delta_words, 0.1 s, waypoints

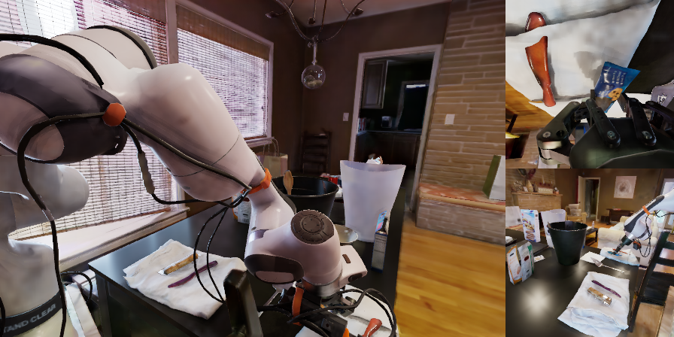R 191 477 534, 27 86 43, -82 -4 58, 43. Camera 533, 0 22 98, 100 -1 0

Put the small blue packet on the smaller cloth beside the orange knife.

R right 24 down 8 near 16 cw 3 tipright 3 close 38
